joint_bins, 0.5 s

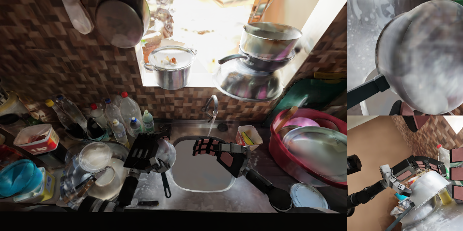R joints -113 79 82 -107 67 22 48, 458 -154 244, 66 44 61, 15 72 -68, 83, tips -29 90 163, -3 174 197, -6 200 174, -4 220 146. L joints 97 104 102 90 27 7 152, 448 55 186, 30 -95 -11, -84 -32 43, 90, tips -49 -84 160, 18 -196 197, 14 -220 172, 11 -236 140. Torso joints 121. Base. Camera 113 -1 862, 66 1 -75, 1 -100 -1

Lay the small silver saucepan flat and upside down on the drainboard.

129 107 130 123 140 126 122 186 127 128 128 131 131 130 131 131 130 131 131 130 117 134 133 134 137 83 145 185 128 128 128 128 128 128 128 128 128 127 128 128 128 128 128 128
